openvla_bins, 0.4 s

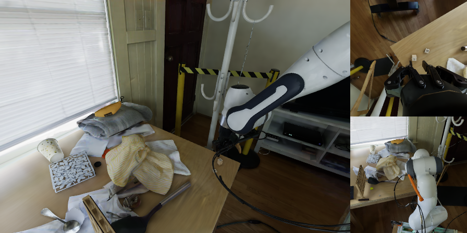R 225 178 828, -7 85 51, -87 20 -45, 40. Camera 642, 5 -85 -52

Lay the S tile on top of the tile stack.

128 120 123 127 129 128 117
